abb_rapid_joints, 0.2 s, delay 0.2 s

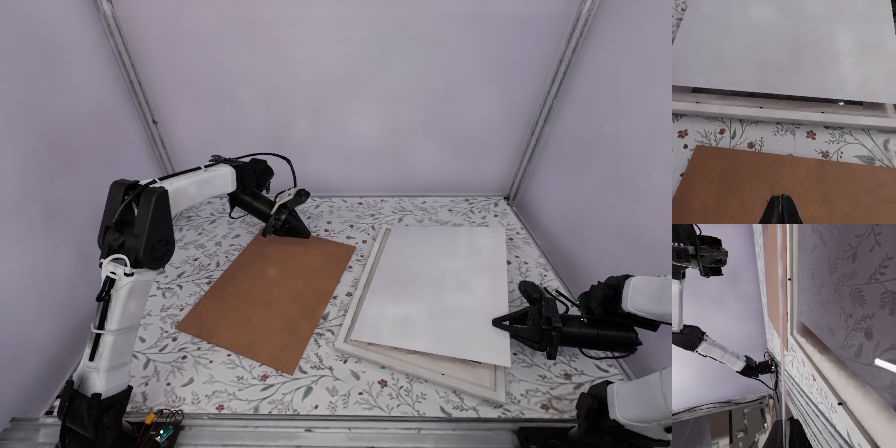R joints -22 77 26 -55 -74 -16, 178 -294 108, 29 92 -26, -9 -25 -96, 1. L joints -20 134 118 -63 59 76, 405 96 140, -21 -83 -51, -97 24 1, 0. Camera -179 3 650, 77 2 -63, 2 -100 -2
T_ROB_R: MoveAbsJ [-21.8,77.3,25.8,-55.5,-74.0,-16.2], vmax, fine, tool0;
T_ROB_R: g_MoveTo 1.3;
T_ROB_L: MoveAbsJ [-20.2,134.5,117.6,-62.6,58.9,76.4], vmax, fine, tool0;
T_ROB_L: g_MoveTo 0.0;

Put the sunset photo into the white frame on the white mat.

T_ROB_R: MoveAbsJ [-20.9,85.8,25.6,-47.7,-74.5,-16.7], vmax, fine, tool0;
T_ROB_R: g_MoveTo 0.0;
